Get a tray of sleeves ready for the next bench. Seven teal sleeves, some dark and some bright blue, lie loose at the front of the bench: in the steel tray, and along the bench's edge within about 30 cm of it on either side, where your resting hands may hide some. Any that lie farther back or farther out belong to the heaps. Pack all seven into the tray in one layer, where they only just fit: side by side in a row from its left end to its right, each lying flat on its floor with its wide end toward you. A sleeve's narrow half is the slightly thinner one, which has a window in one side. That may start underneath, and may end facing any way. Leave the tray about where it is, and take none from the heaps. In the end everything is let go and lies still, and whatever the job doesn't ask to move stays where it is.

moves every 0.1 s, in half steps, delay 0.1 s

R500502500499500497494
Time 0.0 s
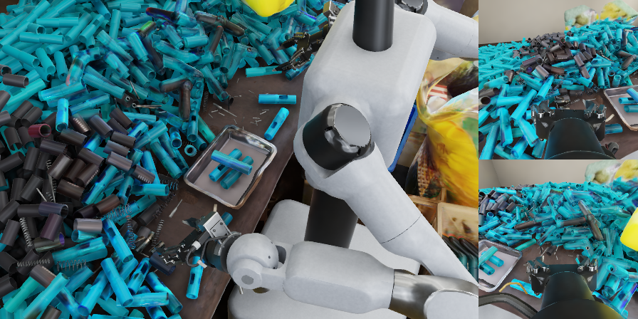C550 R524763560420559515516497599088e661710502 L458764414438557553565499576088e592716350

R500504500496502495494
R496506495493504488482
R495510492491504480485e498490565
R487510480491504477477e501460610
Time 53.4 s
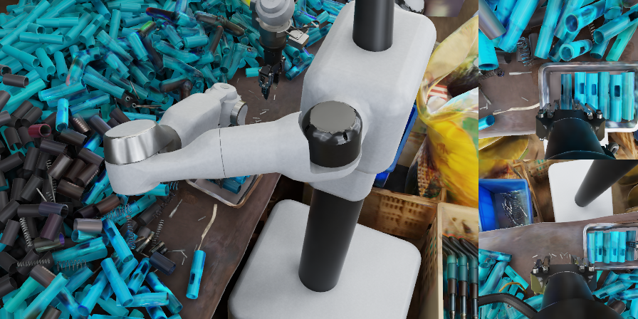C550 R521774535500600500448500415049e581650583 L489799474500600500550500587033e452684401

hold
L498482499
L499464497
L490444475502514501500
L483434449502530501500
L473452412502546501500
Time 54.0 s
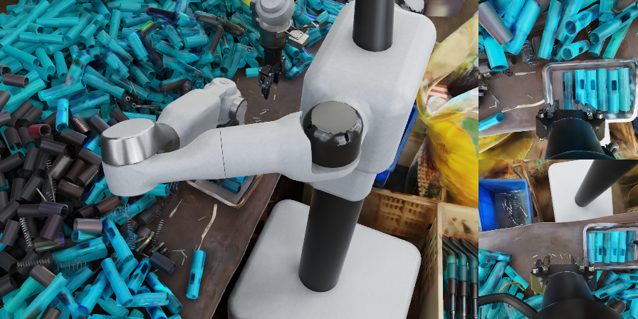C550 R521774535500600500448500415049e581650583 L488791470500600499556500583033e452680395

L471474389502556501500
L473492368500558500508
L475496372500558500508
L476500371498558499512e550360440
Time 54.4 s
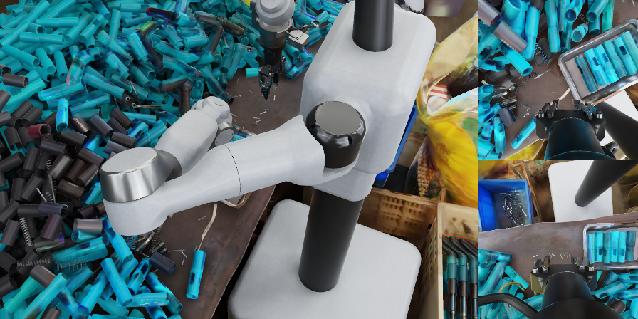C550 R521774535500600500448500415049e581650583 L482786448499600502585500552037e459668372

L474500370500560500508e550324482
L460504351496564502508e564356467
L464510337494564501505e572402446
L474516360497554501500e555428466
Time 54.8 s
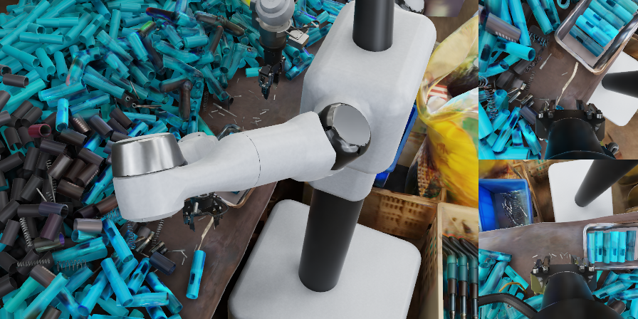C550 R521774535500600500448500415049e581650583 L477787427499600504599500513048e468647363

L478520379497546501500e535436497
L485516424494522501500
L491510470496506500500
L496504495e490488527
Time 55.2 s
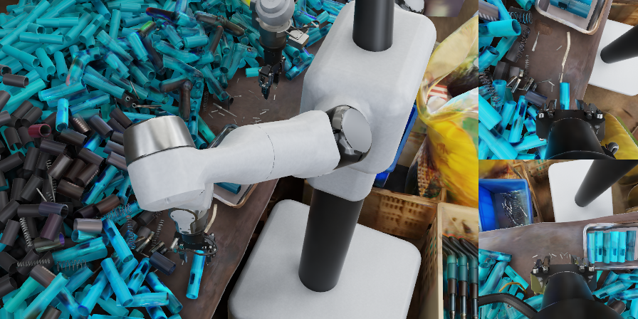C550 R521774535500600500448500415049e581650583 L474791409500600503599500487050e474637361

L498502496e492488523
L497502493
L499502497
hold
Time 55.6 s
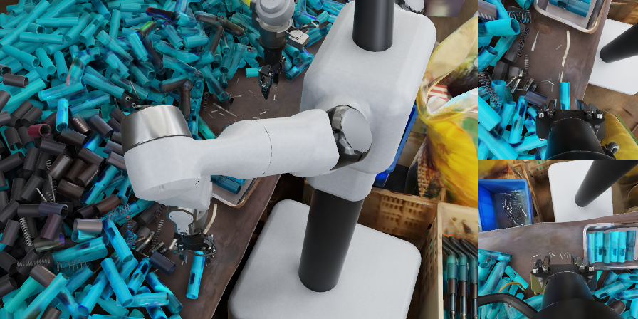C550 R521774535500600500448500415049e581650583 L473791409500600503599500487050e473636364

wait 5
L498514499499500502500
L497528498496500502500
L501536498e464520546
L502536501e464516553
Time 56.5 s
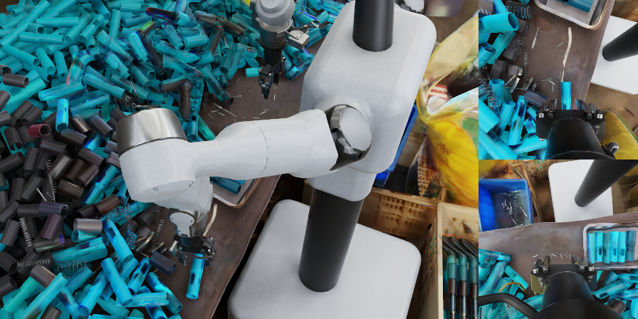C550 R521774535500600500448500415049e581650583 L473795409499600501599501487050e470639366

L502530497
L504524498
L502512501498500499470
L500502500500500500470e492492528
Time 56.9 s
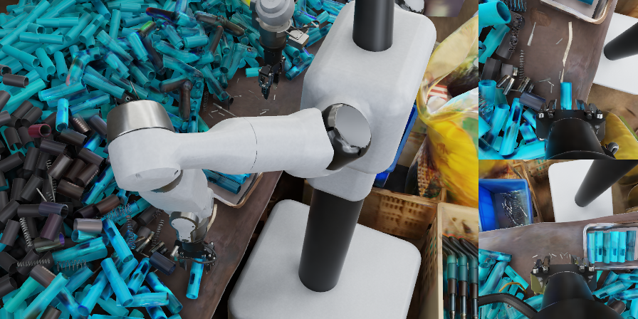C550 R521774535500600500448500415049e581650583 L473800408499600500599501487046e465641373

L500498500500500500479e494490525
L500498496497500501491
L501500498500500500491
L502500501500500500491
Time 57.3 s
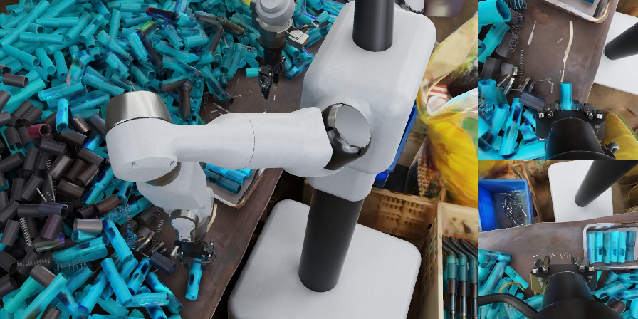C550 R521774535500600500448500415049e581650583 L472800408499600500599501487030e464641376

hold
hold
hold
hold
